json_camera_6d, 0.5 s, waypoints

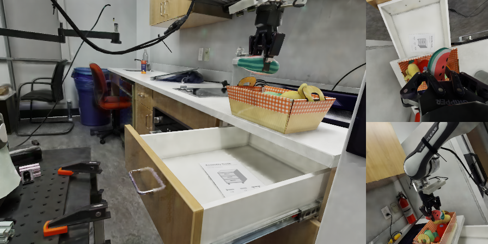R 235 -166 656, -7 96 29, -24 -29 92, 50. Camera 177, 6 -96 -28
{"arm": {"position": [0.235, -0.166, 0.656], "rotation": [-0.967, 0.008, -0.254, -0.245, -0.294, 0.924], "gripper": 0.050}}

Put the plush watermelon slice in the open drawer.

{"arm": {"position": [0.176, -0.160, 0.645], "rotation": [-0.962, 0.010, -0.273, -0.264, -0.287, 0.921], "gripper": 0.010}}
